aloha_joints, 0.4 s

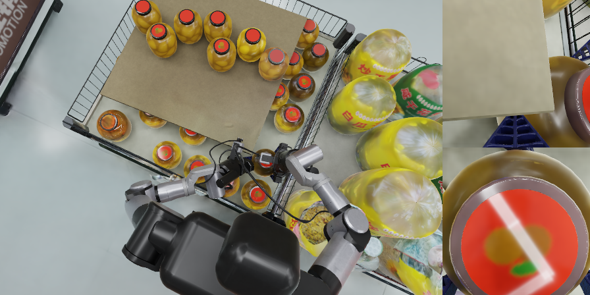R joints -64 -33 68 -74 106 -66 38, 382 -53 82, -6 27 -96, 97 23 0, 103. L joints -9 30 -44 -110 -1 46 19, 366 48 87, 65 -34 -68, 2 -88 47, 0. Camera 148 93 1367, 16 7 -99, 42 -91 0
[-0.164, 0.526, -0.761, -1.913, -0.015, 0.808, 0.333, 0.00, -1.118, -0.574, 1.190, -1.290, 1.845, -1.149, 0.672, 1.00]

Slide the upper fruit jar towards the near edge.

[-0.156, 0.534, -0.761, -1.922, -0.017, 0.806, 0.333, 0.00, -1.107, -0.557, 1.193, -1.269, 1.863, -1.139, 0.696, 1.00]
